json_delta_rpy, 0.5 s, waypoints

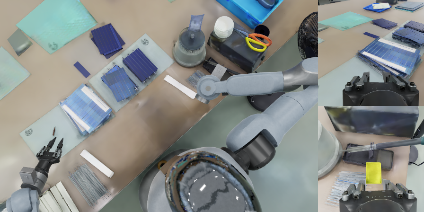R 274 -439 63, 16 -46 -87, -95 -31 -1, 37. L 507 290 102, 56 -61 -55, -74 -67 0, 31. Camera 110 41 1176, 21 -17 -96, -64 -77 0

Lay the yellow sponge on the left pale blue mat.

{"right": {"position": {"x": 44.3, "y": 63.2, "z": 12.9}, "rotation": {"roll": -2.3, "pitch": -1.5, "yaw": 32.5}, "grip": 0.26}, "left": {"position": {"x": -36.3, "y": -90.2, "z": 12.9}, "rotation": {"roll": 3.9, "pitch": 1.1, "yaw": -17.2}, "grip": 0.57}}
